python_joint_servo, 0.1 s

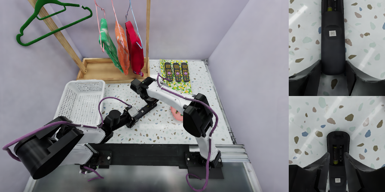R joints 47 130 109 -73 32 99, 332 -26 60, 33 -39 -86, -77 -64 -1, 26. L joints -35 91 11 52 15 8, 238 86 19, 54 -71 -45, -79 -61 1, 47. Camera 29 26 703, 47 0 -88, 1 -100 0
right.servo_j([0.821, 2.273, 1.909, -1.274, 0.552, 1.719])
right.gripper.move(0.026)
left.servo_j([-0.613, 1.583, 0.184, 0.911, 0.263, 0.148])
left.gripper.move(0.047)

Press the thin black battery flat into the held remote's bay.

right.servo_j([0.823, 2.275, 1.905, -1.273, 0.567, 1.724])
right.gripper.move(0.027)
left.gripper.move(0.000)
